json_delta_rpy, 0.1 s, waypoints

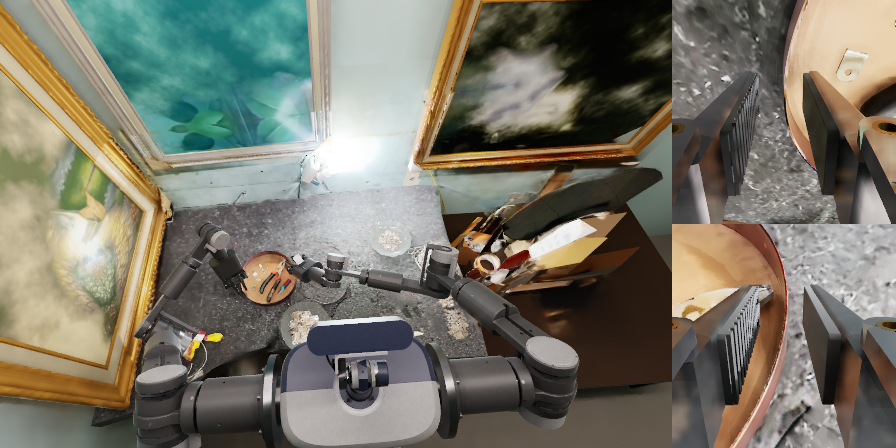R 558 191 42, 60 47 -64, 61 -79 0, 22. L 452 380 45, -19 -12 -97, 50 -87 1, 23. Camera -100 41 1290, 55 -3 -84, -7 -100 -1

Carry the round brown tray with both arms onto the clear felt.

{"right": {"position": {"x": 1.9, "y": 1.2, "z": 18.7}, "rotation": {"roll": 0.4, "pitch": 0.2, "yaw": 0.1}, "grip": 0.32}, "left": {"position": {"x": 0.9, "y": -0.7, "z": 20.0}, "rotation": {"roll": -0.8, "pitch": 0.1, "yaw": -0.7}, "grip": 0.32}}
